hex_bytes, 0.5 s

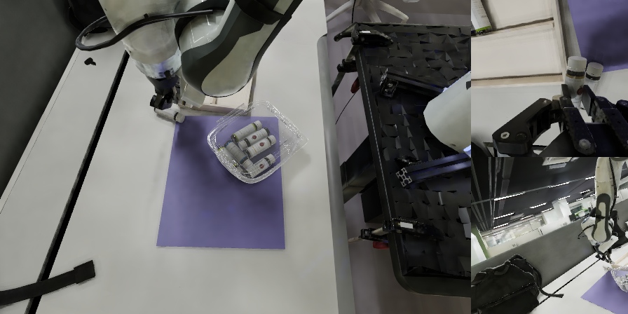R -143 494 417, -5 96 29, -34 25 -90, 22. Camera 566, 0 89 45, 100 0 0

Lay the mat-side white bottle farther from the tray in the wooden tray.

A266167E96376E2765FF2
